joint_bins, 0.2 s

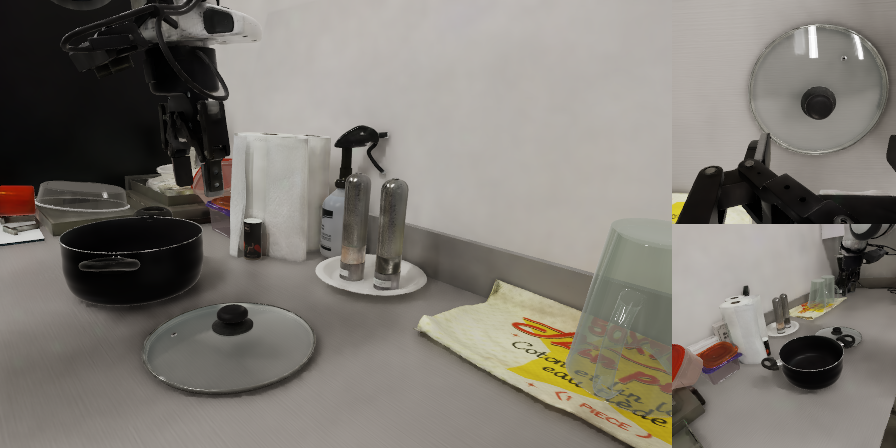R joints -6 0 -10 -135 -3 141 -7, 503 -145 229, 7 -4 -100, 8 100 -3, 83. Camera 264 -620 329, 68 68 -25, 72 -70 5

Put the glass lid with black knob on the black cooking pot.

127 152 131 139 134 135 127 254
